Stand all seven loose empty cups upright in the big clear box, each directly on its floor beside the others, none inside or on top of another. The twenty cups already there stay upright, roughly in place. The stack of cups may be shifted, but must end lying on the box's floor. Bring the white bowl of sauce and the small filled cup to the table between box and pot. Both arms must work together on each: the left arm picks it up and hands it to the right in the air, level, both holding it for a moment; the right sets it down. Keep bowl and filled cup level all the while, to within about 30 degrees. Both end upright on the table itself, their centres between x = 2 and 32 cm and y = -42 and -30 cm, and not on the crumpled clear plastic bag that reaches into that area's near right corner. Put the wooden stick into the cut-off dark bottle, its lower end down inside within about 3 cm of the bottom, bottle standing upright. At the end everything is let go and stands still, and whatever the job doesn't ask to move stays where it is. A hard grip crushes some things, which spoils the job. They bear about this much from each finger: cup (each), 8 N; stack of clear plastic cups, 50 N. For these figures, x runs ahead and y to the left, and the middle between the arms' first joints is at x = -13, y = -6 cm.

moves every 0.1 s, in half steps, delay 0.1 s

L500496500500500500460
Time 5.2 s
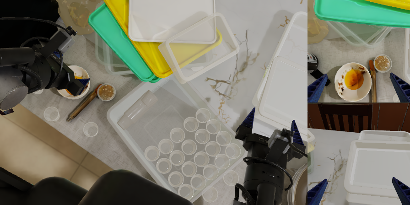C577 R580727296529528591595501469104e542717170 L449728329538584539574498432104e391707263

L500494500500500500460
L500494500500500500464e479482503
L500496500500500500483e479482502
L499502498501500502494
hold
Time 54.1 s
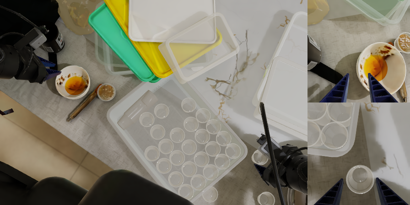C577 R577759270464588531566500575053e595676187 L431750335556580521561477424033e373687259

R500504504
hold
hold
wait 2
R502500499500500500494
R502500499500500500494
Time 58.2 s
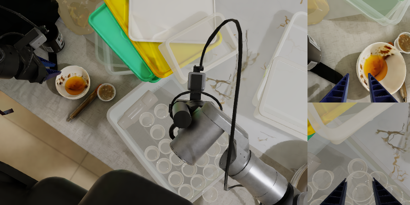C577 R527743306504588547600500492040e570692235 L431750335556580521561477424033e373687259

R451518537500520500500
R452522534499520498500
R459524531499518498500
R475516517500510500500e473484527
R493522508e496482515
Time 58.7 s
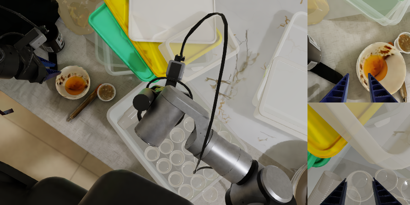C577 R514748314512588546597500475040e556691246 L431750335556580521561477424033e373687259

R499530507499502498500
R499532503
R496520502
R500518500
R498518501e503492505
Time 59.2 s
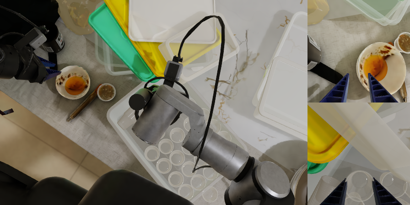C577 R514754316513588545596500473040e554690247 L431750335556580521561477424033e373687259

R499518498e504490505
R503514501
R501514502
R500514500
R499510498500500500507
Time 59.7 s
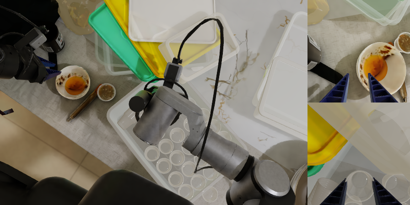C577 R514758316513588545596500473040e555690248 L431750335556580521561477424033e373687259

R499506498500500500507
R498502501500500500506
Re502492504
Re504492505
hold
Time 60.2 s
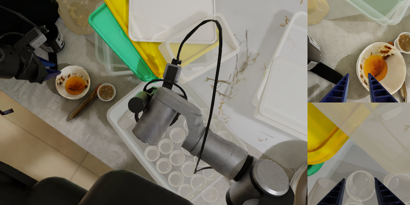C577 R514759316513588545596499473047e555689248 L431750335556580521561477424033e373687259

hold
hold
R503480492499492503500
R504458485500484504500
R513454471502480504500
R515464453500478504500
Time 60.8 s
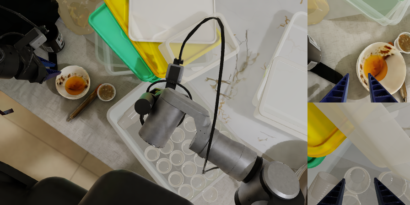C577 R515754314508589546598501480047e560687246 L431750335556580521561477424033e373687259

R519470444499478503500
R518470442500478504500
R519476439498478505500
R520480441498478505500
R519484439500478504506
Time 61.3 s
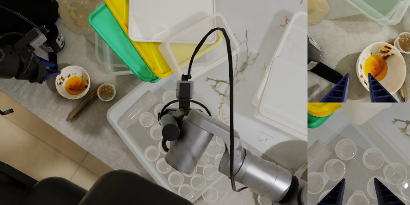C577 R521747299496589545600504500047e576683235 L431750335556580521561477424033e373687259

R521488438500478504506
R520494437498478505500
R521496438500480504500
R522498436500480504500
R521500434497478504500
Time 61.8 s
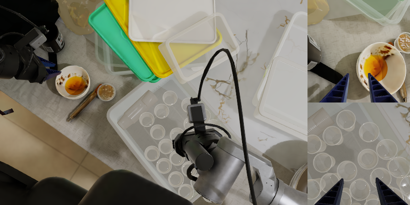C577 R527745284484589543598508520052e589678220 L431750335556580521561477424033e373687259

R522500436497478504500
R522498436498480505500
R524500435498480505500
R522500436500480504500e519460424
R523500438499480503500e513456427
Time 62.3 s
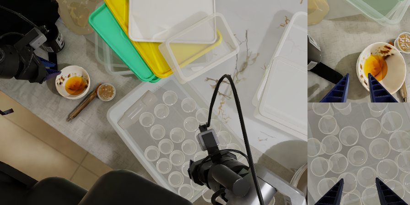C577 R533744268473588538591511539052e597668201 L431750335556580521561477424033e373687259

R522500436497480504500
R523506438498480505500
R524512439498480505500
R515510462497488504500
R513516471496490502500
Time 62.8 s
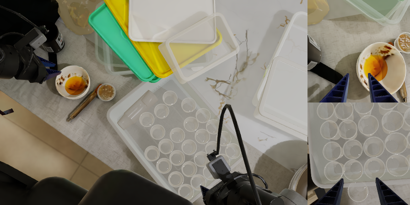C577 R539746253463588531582515556052e599656185 L431750335556580521561477424033e373687259

R510522471499488503500
R514524469497490504500
R509516478496492502500
R509516487498496501500
R505516488498496501500
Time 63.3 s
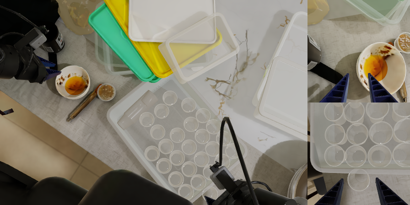C577 R541750247459587526575516564052e598653182 L431750335556580521561477424033e373687259

R503516488498496501500
R502514490499496503500
R502514490499496503500
R503514492498496501500
R501512493
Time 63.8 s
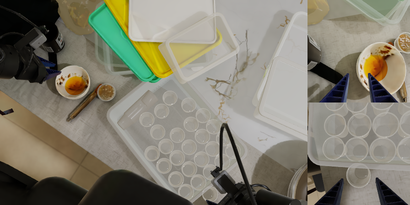C577 R542754244457587524572517567052e598654182 L431750335556580521561477424033e373687259

R500506496
hold
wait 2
R492512502e500514504
R479532508500498500500e500540513
R478538509e498546514
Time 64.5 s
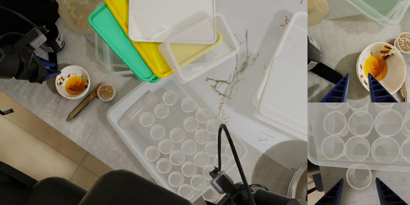C577 R541756244456587523571517568052e598656182 L431750335556580521561477424033e373687259

R488520503e499524507
R500506500
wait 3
R504502498
R505502497502500499500
R503502496503500501494
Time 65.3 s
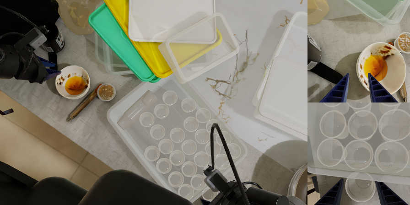C577 R539760245456587523571517568052e598662184 L431750335556580521561477424033e373687259

R501500497501500502494
R499500498500500500488
R501500502500500500490
R498500501500500500493
R500500500
